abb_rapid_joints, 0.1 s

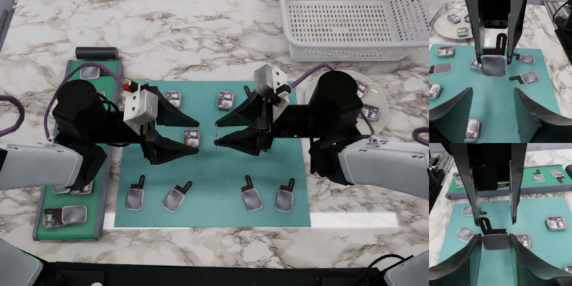R joints 25 98 37 57 -65 -1, 271 -9 151, 0 100 -3, 100 0 -4, 34. L joints -21 98 30 66 66 0, 268 44 135, 5 -100 -3, -100 -5 4, 52. Camera 7 3 704, 40 0 -92, 2 -100 1
T_ROB_R: MoveAbsJ [25.0,97.6,36.9,57.1,-64.9,-1.1], vmax, fine, tool0;
T_ROB_R: g_MoveTo 33.8;
T_ROB_L: MoveAbsJ [-21.0,98.1,29.6,66.1,66.4,0.2], vmax, fine, tool0;
T_ROB_L: g_MoveTo 51.8;

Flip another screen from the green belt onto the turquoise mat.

T_ROB_R: MoveAbsJ [25.8,96.9,43.5,38.6,-61.5,-4.3], vmax, fine, tool0;
T_ROB_R: g_MoveTo 23.5;
T_ROB_L: MoveAbsJ [-19.2,88.2,35.4,29.1,65.7,11.6], vmax, fine, tool0;
T_ROB_L: g_MoveTo 52.1;
